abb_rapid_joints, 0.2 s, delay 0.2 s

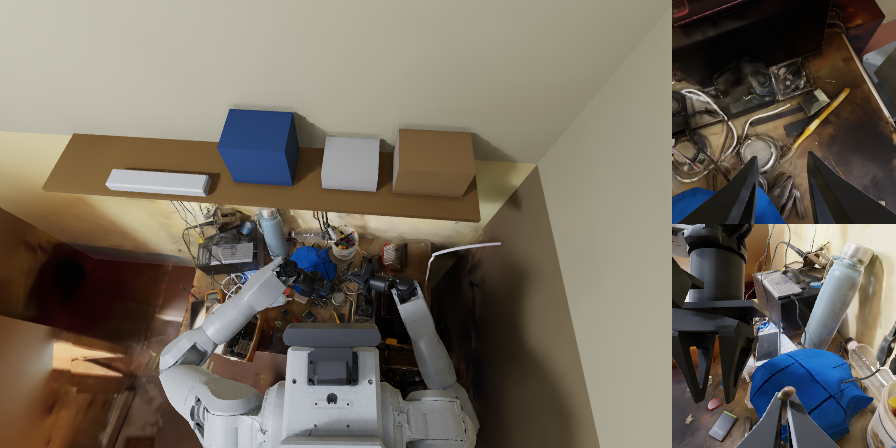R joints 9 -24 10 119 -11 -25 54, 440 -41 301, 30 92 -26, 95 -32 -3, 4. L joints 21 45 -44 -113 -1 17 75, 387 43 231, -24 -64 -73, -91 41 -6, 31. Camera 56 -22 1477, 45 2 -89, 1 -100 -2
T_ROB_R: MoveAbsJ [8.9,-24.3,10.1,119.2,-10.8,-24.6,54.5], vmax, fine, tool0;
T_ROB_R: g_MoveTo 3.8;
T_ROB_L: MoveAbsJ [20.7,44.5,-43.8,-113.2,-0.7,16.9,75.3], vmax, fine, tool0;
T_ROB_L: g_MoveTo 30.7;

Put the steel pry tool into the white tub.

T_ROB_R: MoveAbsJ [-4.7,-26.4,13.9,113.6,-7.9,-34.8,55.8], vmax, fine, tool0;
T_ROB_R: g_MoveTo 0.0;
T_ROB_L: MoveAbsJ [27.1,43.1,-54.4,-114.9,-16.8,12.5,79.8], vmax, fine, tool0;
T_ROB_L: g_MoveTo 31.2;
